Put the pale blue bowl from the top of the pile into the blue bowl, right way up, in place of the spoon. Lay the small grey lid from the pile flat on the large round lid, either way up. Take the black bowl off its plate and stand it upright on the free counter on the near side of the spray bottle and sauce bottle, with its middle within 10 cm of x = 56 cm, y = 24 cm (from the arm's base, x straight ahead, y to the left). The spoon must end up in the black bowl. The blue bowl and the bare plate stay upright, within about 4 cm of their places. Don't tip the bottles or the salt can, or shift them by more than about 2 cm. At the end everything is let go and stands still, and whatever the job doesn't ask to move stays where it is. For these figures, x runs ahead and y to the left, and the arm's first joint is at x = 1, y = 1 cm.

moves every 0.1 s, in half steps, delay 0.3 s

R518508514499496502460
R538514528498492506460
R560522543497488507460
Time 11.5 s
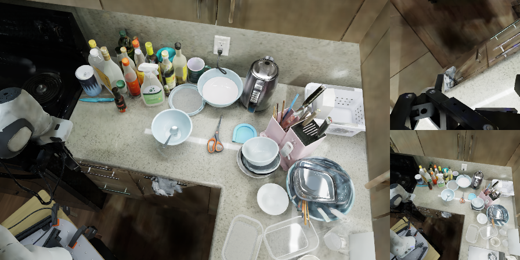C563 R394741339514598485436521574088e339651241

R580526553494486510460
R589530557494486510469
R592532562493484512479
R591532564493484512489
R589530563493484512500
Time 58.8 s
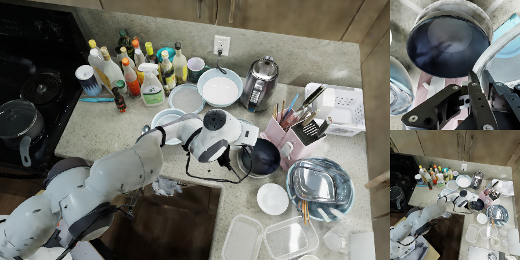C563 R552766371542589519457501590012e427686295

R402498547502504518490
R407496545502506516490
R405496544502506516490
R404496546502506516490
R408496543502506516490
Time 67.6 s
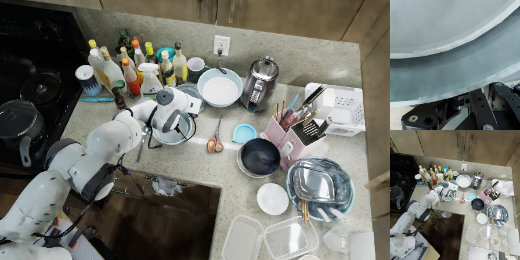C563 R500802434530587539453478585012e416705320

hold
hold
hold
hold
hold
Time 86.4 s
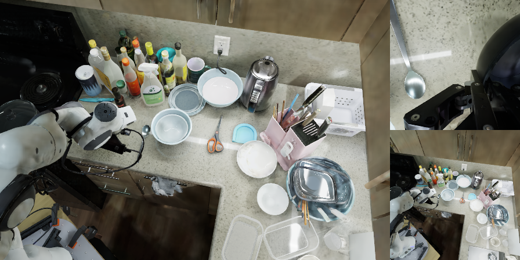C563 R414788392483595527406476523007e390654290

R525502540511498494493
R523498539509498493493
R522496537509498493493
R522496537509498495493
R523498535509498495493
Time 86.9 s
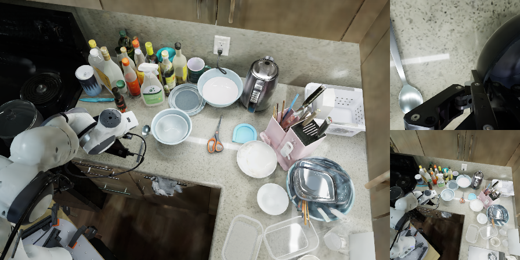C563 R414795393482594528405476521007e395658293

R525498536509500495493
R525496534509500495493
R525492536509498495493
R524492533509498495493
R522492532509498495493
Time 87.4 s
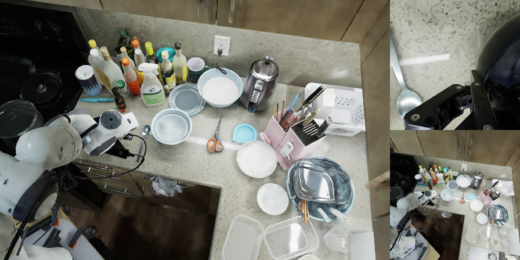C563 R414798393482594528405476521007e397659295

R522492530507498494493
R522492530507498494493
R521492530507500494493
R518492526506500496493
R514492518
R508492512
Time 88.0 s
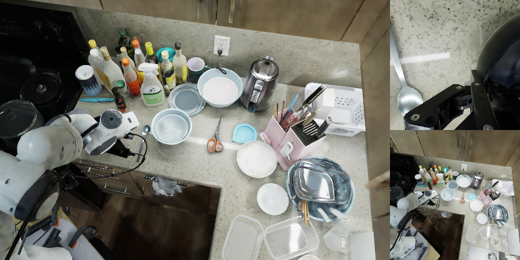C563 R415798395483594529405477520007e398660295

R505494504
R500494500
R497496497
R497496497
R497496497
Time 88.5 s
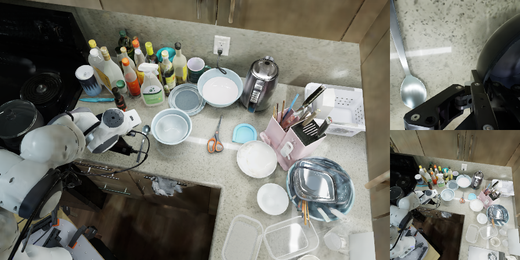C563 R417797398484594531405477520007e398661296

R498496495
R500496496
R500496496
R500496496
R500496496
R500496496
R498498495500500500523
R498498495500500500523
R500482489500500500523
R500472483499500502513
R503450471
R506432462
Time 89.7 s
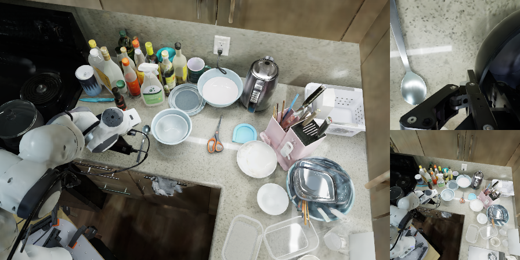C563 R418796398485594532404478519021e397660296

R523434447497500497500
R539442434495498490500
R531466443495498490500
R538488437493496486500
R546504437491496484500
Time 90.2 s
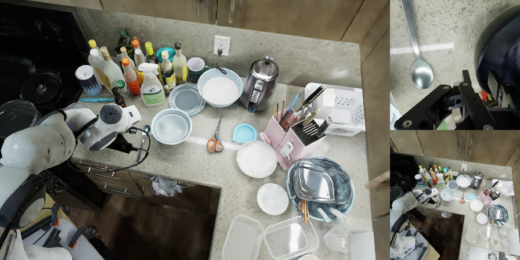C563 R423784394488594532404481520030e391654290

R549512440491496484500
R553526448492496482500
R546536460494498483500
R540542470495498485500
R530542479497500490500
